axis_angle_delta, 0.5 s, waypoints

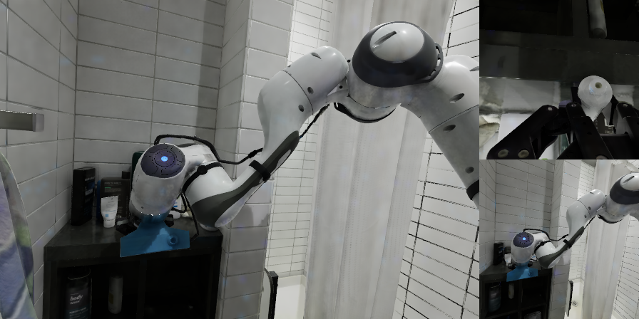R 627 407 305, 73 -7 -68, 9 100 0, 28. Camera -16 533 585, 84 -54 -9, -53 -84 9

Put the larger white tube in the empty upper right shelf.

position: -0.1 -0.1 3.6; rotation: -0.72 0.66 0.20 0.4; gripper: 0.0
